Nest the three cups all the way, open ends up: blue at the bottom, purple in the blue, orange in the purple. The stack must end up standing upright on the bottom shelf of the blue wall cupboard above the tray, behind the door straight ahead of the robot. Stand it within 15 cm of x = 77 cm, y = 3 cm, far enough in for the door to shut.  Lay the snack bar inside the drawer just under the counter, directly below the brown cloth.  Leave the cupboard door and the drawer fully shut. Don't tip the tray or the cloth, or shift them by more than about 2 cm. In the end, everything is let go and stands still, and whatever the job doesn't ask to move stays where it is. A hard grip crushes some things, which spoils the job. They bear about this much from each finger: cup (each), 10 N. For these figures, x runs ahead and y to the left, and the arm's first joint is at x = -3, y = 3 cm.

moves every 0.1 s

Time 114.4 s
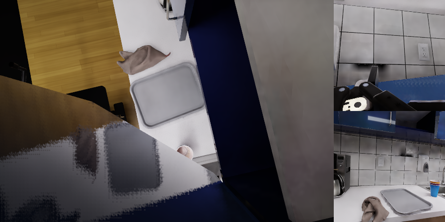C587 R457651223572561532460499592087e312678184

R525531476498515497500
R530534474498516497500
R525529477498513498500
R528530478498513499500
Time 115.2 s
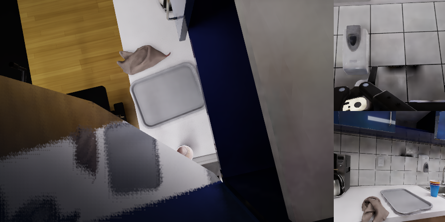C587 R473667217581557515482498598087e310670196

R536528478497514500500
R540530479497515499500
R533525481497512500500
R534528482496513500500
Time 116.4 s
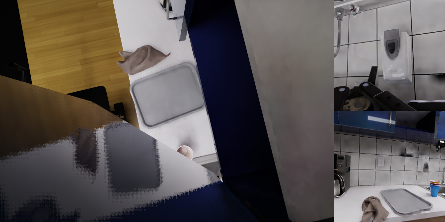C587 R500691212584552484519499598087e339639233

R526538492497514499500
R527540494497516499500
R522533494497513499500e559506573
R520535496497515499500e555518576
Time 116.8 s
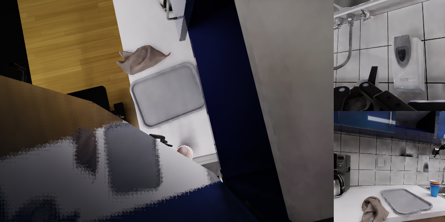C587 R506703213582550474531500595087e355638254

R518535499497516498500
R516537501496518497500
R511525500495515497500
R505524501494516496500
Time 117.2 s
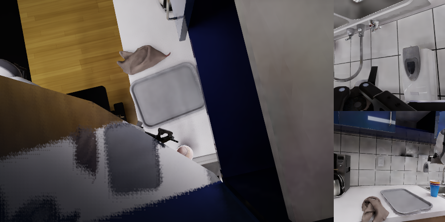C587 R510716216578550464543498590087e368645273

R502524503493517496500
R501529506493518496500
R500522502492516497500
R500522502492516496500
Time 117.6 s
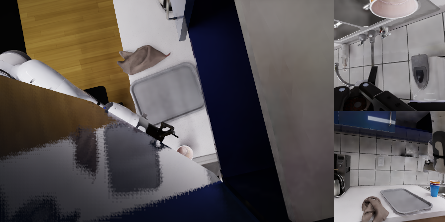C587 R509727221574548453554498584087e370657287

R500524503492517496500
R500529507492518496500
R502522505492515496500
R504523504492515496500
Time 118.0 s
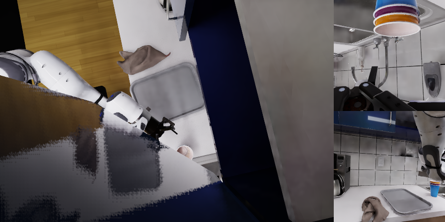C587 R507737224568546443565499576087e368670296

R505527503492516496500
R506534504493517496500
R507526503493513496500
R511528500493512496500
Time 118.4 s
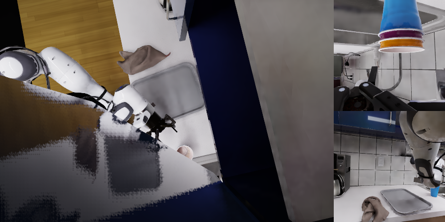C587 R507748227561542433574500567087e368681302

R512529496494512496500
R513531494495512497500
R513523495495509498500
R514518492495507498500e518533509
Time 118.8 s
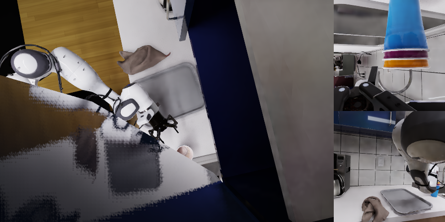C587 R508757226556540427580499560087e372690305

R514514491496505499500
R513513491496504499500
R513511491497504499500
R512510493497503499500
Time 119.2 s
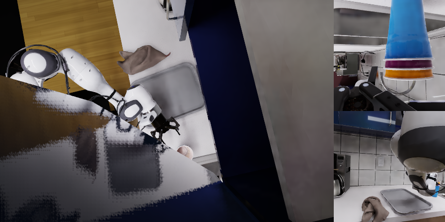C587 R510761223554538425581499558087e376694306

R511509495497503500500
R511508496498502500500
R510508497498502500500
R510508496498502499500
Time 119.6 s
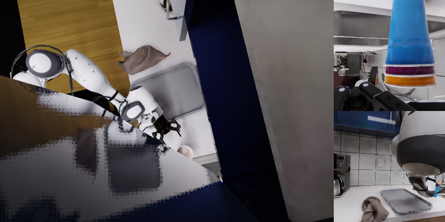C587 R512764221553538424582500557087e379696306

R509506498
R509504499
R508502500
R508501501
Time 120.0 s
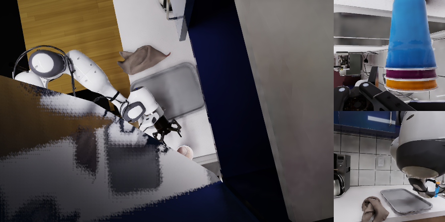C587 R512765220553538424583499556087e380698306

R507501501
R507501501
R506501500
R504501500
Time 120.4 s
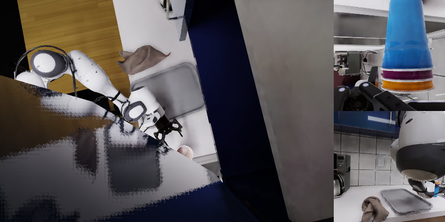C587 R514765221553537424582499557087e381699307

hold
hold
hold
R498499500
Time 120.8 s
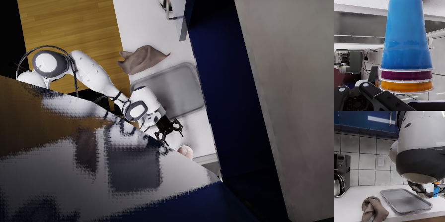C587 R514765221552536423583500556087e382700307

R498499500
R498499500
R498499500
R498499500
R498499500
R498499500
R504509492
R510519483
R516526475
R523529471
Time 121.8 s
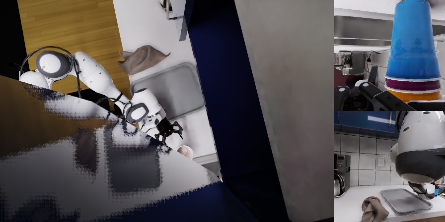C587 R515769216550537422584501554087e385702306

R528524472
R528519474
R527514477500498498500
R526512480500497498500
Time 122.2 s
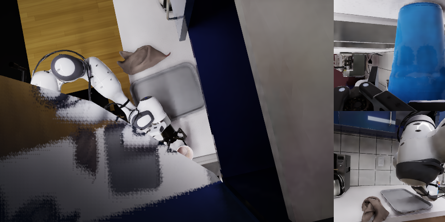C587 R520774207549537421585502553087e396706304

R524511482500497498500
R523510483500497498500
R518508489500497499500
R514506495501497499500
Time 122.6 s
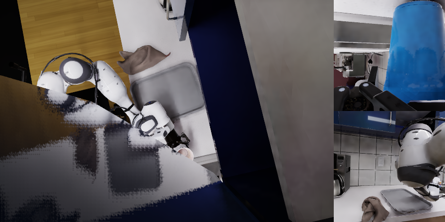C587 R524775202549536421585501553087e402708303

R511493500501496499494
R509481503501496499494
R508468503501496499500
R505459503501497500500
